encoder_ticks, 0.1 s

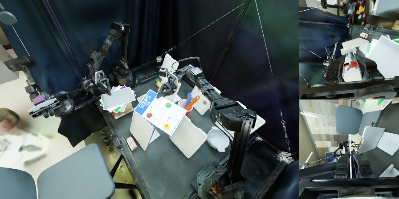R joints -22 25 -20 72 110 -21, -38 -25 307, -96 -4 -27, 26 15 -95, 1. L joints -80 -16 53 86 74 -43, -203 218 230, 0 -98 -21, -11 21 -97, 29. Camera -306 -332 772, 37 53 -77, 82 -58 0
1799,2337,1816,2863,3302,1809,1,1132,1866,2649,3022,2894,1560,29

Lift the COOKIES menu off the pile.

1799,2337,1816,2863,3302,1809,0,1019,1922,2663,2993,2974,1482,28
